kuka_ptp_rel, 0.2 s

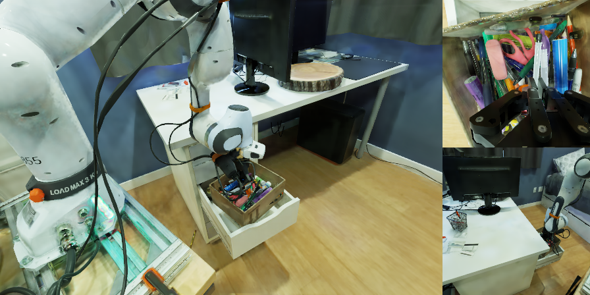R joints -9 60 -1 -121 0 181 11, 457 -84 -202, -2 -1 -100, 34 94 -2, 8. Camera -33 -487 432, 58 59 -57, 66 -74 -9

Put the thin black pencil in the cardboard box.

PTP_REL {A1 -0.51, A2 0.06, A3 0.32, A4 0.24, A5 -0.10, A6 -0.40, A7 -0.22}
GRIP(23.4)
